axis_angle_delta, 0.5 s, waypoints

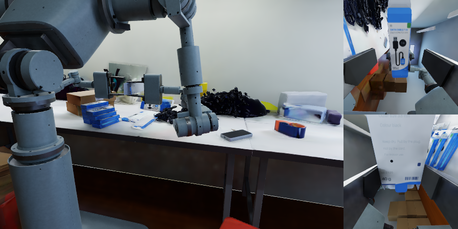R 355 -30 224, 0 100 -1, -1 -1 -100, 62. L 423 51 226, 1 -100 -1, -1 -1 100, 88. Camera -647 -542 382, 93 26 -26, 27 -96 0

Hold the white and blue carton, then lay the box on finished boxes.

right gripper: 5.6
left position: -0.1 -0.6 0.0; rotation: 0.25 0.17 -0.95 0.1; gripper: 8.8
